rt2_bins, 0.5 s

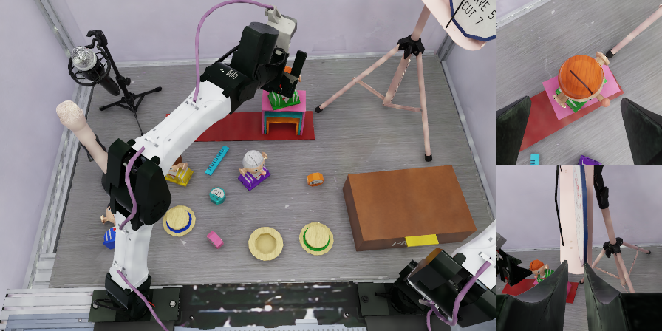R 291 -400 519, 97 23 5, 24 -92 -31, 15. L 474 -38 250, 75 -43 -51, -50 -87 -1, 85. Camera -167 13 957, 49 3 -87, -2 -100 -4

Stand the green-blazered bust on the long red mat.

0 128 128 129 127 127 128 207 131 127 126 128 128 128 1
